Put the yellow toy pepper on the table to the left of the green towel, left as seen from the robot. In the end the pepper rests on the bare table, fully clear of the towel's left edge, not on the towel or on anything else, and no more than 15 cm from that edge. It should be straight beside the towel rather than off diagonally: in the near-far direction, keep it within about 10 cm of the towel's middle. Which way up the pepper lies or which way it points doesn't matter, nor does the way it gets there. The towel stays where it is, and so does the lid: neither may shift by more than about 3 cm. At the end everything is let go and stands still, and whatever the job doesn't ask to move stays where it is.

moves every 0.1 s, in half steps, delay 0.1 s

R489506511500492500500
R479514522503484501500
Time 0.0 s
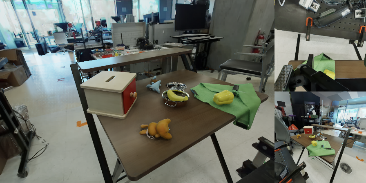C527 R610495312496599486417489446089e637394210

R460528543503468501500
R445538560505458502500
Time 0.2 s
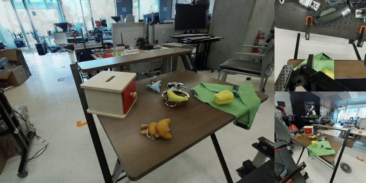C527 R608496314497599487420490441089e637394211

R437546571504450500500
R433550578503448501500
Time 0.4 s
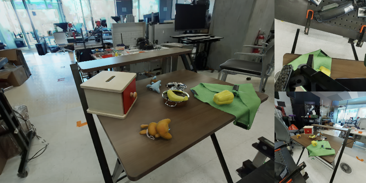C527 R603500317498599489427491432089e636393216

R434552580503446501500
R434552585503446501500
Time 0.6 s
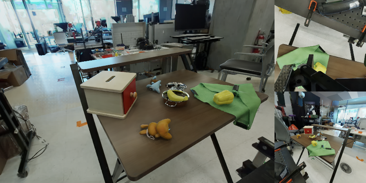C527 R599503322499599490437491423089e634392223

R435554582503446503500
R435556582503448503500
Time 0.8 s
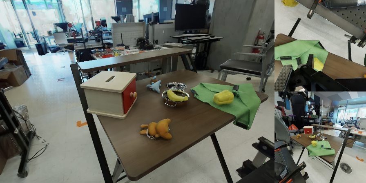C527 R594507327500600491447493415089e630391229

R434560580503448503500
R433562578503448503500
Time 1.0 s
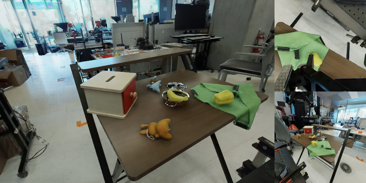C527 R590511331501600493459494409089e627392236

R434566576504448505500
R436570573504446505500
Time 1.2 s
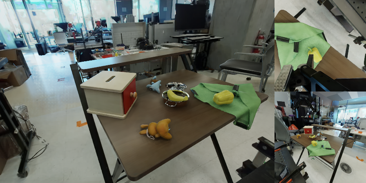C527 R586516336502600494471495404089e623392242

R438574570504446505500
R439578567503446503500
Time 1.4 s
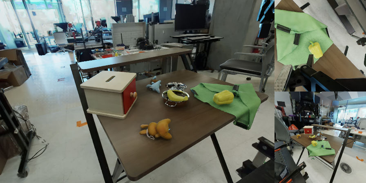C527 R582521340502600496484496401089e619394248

R444584563504448505500
R447588560504448505500
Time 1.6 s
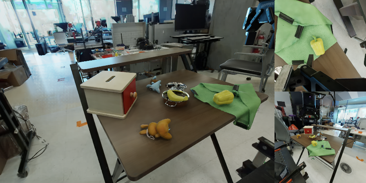C527 R579527343502600497497497400089e616396253

R455588552504450505500
R461586547504454505500
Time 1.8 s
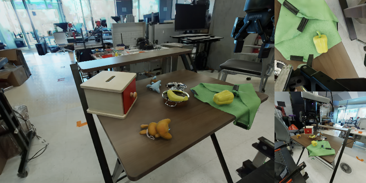C527 R576533346502600498510498401089e612398259

R469582539503468503500
R477578532502482504500
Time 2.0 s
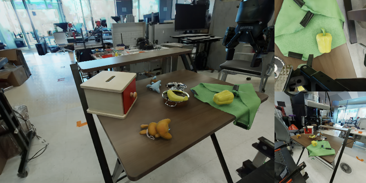C527 R574540348502600500520499402089e609401263

R483562527502492504500
R488548523500496504500
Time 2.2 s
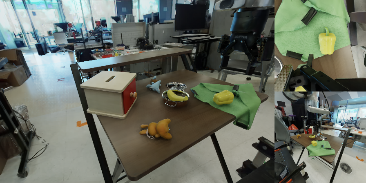C527 R573545349502600500522499403089e607403267

R490528522
R491512519
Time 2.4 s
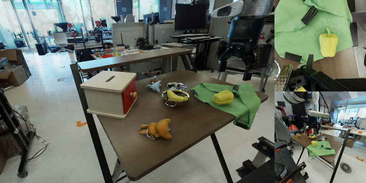C527 R573548349502600499523499403089e606405269

R491504519
R492500517
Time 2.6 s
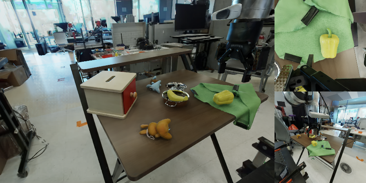C527 R573549349502600499523499403089e605405269

R491500515
R492500512
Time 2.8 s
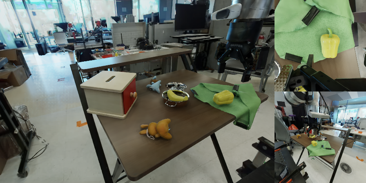C527 R573549350501600499523499403089e605405269

R494502511
R495502509
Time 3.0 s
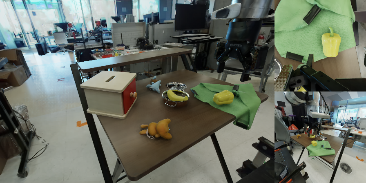C527 R572548351500600500523499403089e606406270

R498502505
hold
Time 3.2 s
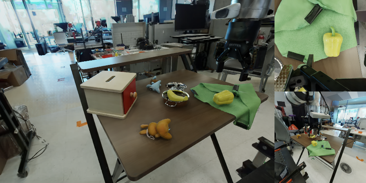C527 R572549351500600500523500403089e606406270

hold
hold
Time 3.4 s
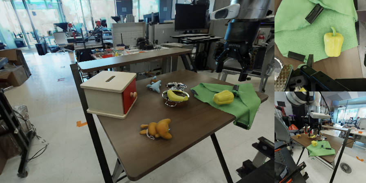C527 R572549351500600500524500403089e605406271

hold
R506528498
R512554497
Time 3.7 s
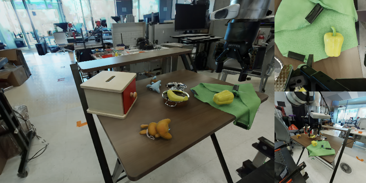C527 R572549352500600500524500403089e605406271

R514558496
R513564495
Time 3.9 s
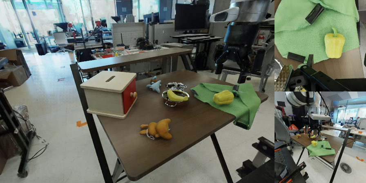C527 R572553352500600500524500403089e605408273

R508560494
R503552497
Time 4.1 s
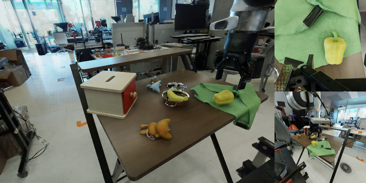C527 R573558351500600500523500403089e604410275

R501544497
R500536500
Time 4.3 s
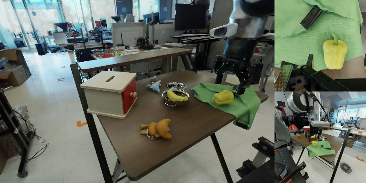C527 R574562351500600499523499403089e603412277

R499528503
R499522503
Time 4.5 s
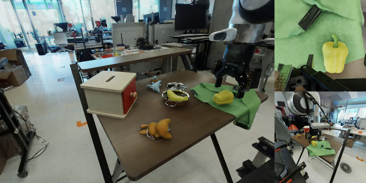C527 R574564350500600499523499403089e602413279

R499520503
R499518503
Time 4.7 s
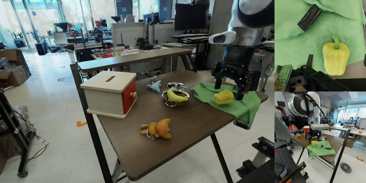C527 R574566351500600499523499403089e602414280

R499516503
R499516503
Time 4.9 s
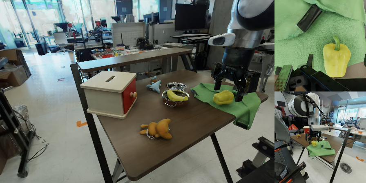C527 R574567351500600499523499403089e601415280

R499512503
R501506502
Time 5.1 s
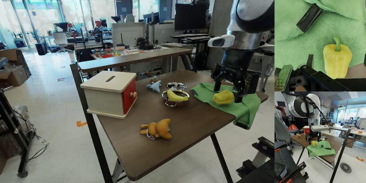C527 R574568351500600499523499403089e601416281

hold
hold
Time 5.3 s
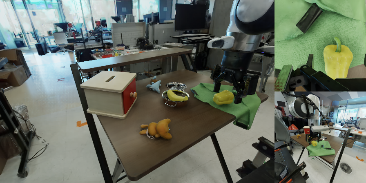C527 R574568351500600499523499403089e601416281

hold
hold
R500500500500500500460
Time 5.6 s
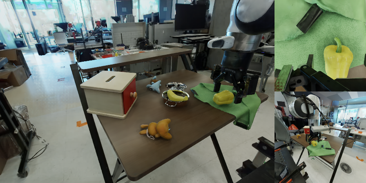C527 R574568351500600500523500403089e601416281

R500500500500500500460
R500500500500500500460
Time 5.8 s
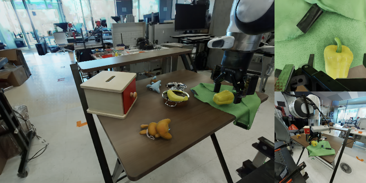C527 R574568351500600500523500403075e601416281

R500500500500500500460
R500500500500500500460
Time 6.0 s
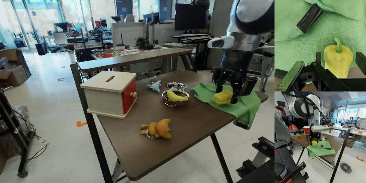C527 R574568351500600500523500403055e601416281

R500500500500500500460
R500500500500500500460
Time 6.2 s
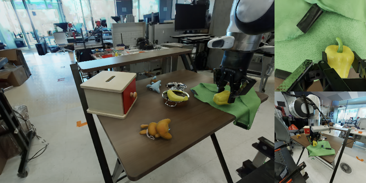C527 R574568351500600500523500403042e601416281

R499500498500500500460
R499500498500500500460
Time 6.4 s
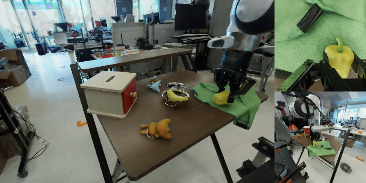C527 R574568351500600500523500403042e601416281

R499500498500500500460
hold
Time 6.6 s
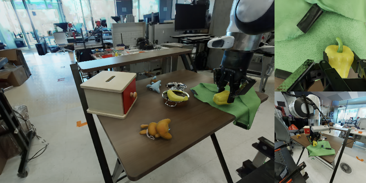C527 R573568351500600500524500403042e601416281

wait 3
R499488498
R500476500
R493446494
R487416490
R481416482
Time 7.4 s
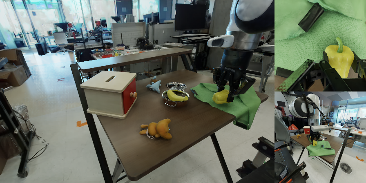C527 R572566352499600501524501403042e602414280

R482428473
R485448465
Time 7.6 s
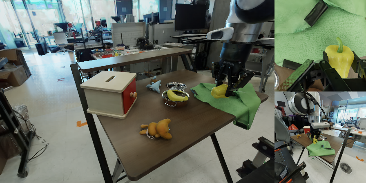C527 R570560353498600501525502403042e602412278

R491466463496504495490
R493476464496506495490
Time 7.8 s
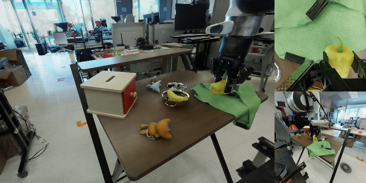C527 R568558352498600501525502403042e602411276

R495478467496506495490
R496476469496504495490
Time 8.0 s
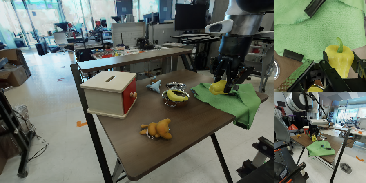C527 R567558350498600501525502403042e602410275

R499476472498504494490
R502476475498504494490
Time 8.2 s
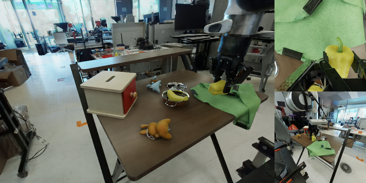C527 R566557350498600501525502403042e602410275

R507478475498506494490
R510480478498506494490
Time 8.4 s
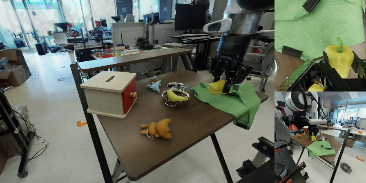C527 R566557350497600501525502403042e602410274

R511482480497504493490
R511482480497504493490
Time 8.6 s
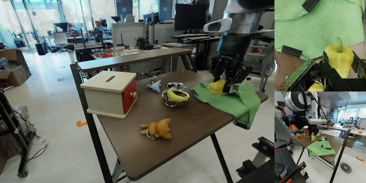C527 R566557349498600501524502403042e602409274

R511484485498504494490
R509486490
